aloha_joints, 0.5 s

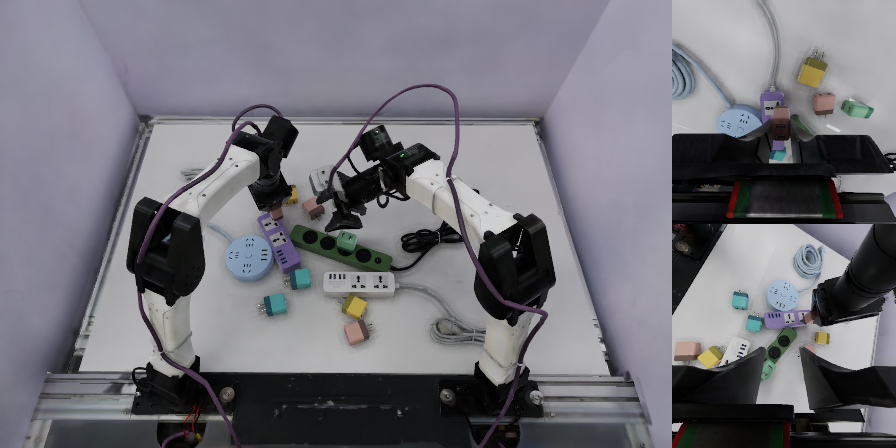R joints 32 109 95 -44 -51 -69, 327 28 176, -13 83 -54, 92 31 24, 55. L joints -24 115 99 -57 -17 -51, 406 152 98, 36 16 -92, 48 -88 4, 26. Camera -162 -4 934, 52 1 -85, 1 -100 -1
[-0.424, 2.013, 1.720, -0.993, -0.294, -0.885, 0.31, 0.551, 1.905, 1.649, -0.773, -0.891, -1.200, 0.64]

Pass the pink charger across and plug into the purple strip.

[-0.427, 2.015, 1.703, -1.000, -0.316, -0.880, 0.00, 0.551, 1.911, 1.649, -0.774, -0.891, -1.200, 0.63]
